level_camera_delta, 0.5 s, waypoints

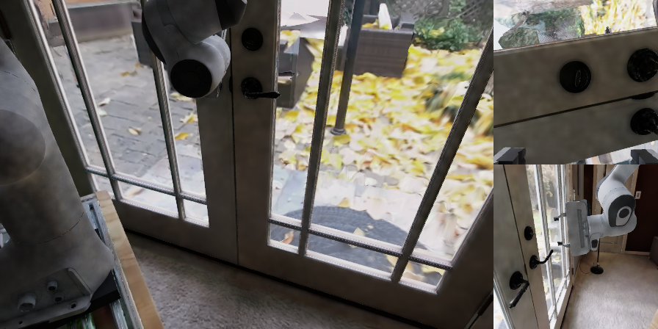R -69 227 805, 9 8 99, -21 98 -6, 78. Camera 560, 0 59 81, 100 1 0

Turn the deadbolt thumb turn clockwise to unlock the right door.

R535522508510533506500
